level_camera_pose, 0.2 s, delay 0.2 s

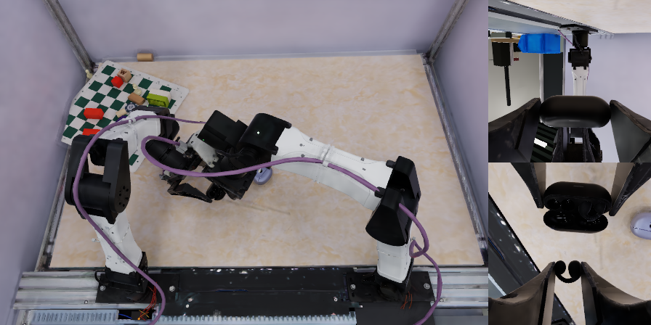R -52 782 345, -37 92 9, 42 8 90, 26. L -104 834 376, 69 58 -42, 51 3 86, 69. Camera 960, -3 88 47, 100 4 0
R487695336463592509542508590026 L474708344569558458551503586069

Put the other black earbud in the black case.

R480689337462591515546504588020 L474708344569558458551503586028
